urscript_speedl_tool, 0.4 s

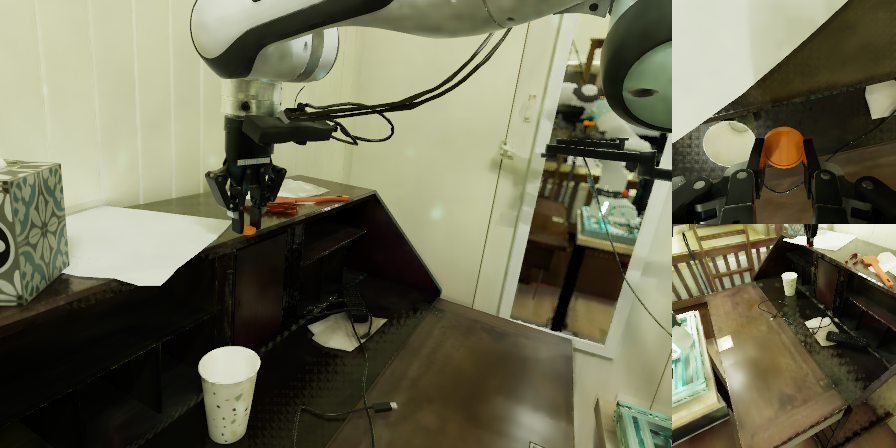R -123 202 639, 0 100 4, 67 -3 75, 30. Camera 495, 3 28 96, 99 -10 0

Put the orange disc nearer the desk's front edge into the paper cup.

speedl(in_tool([-0.091, -0.097, 0.048, 0.02, 0.01, -0.10]), a=5)
rq_move(255)
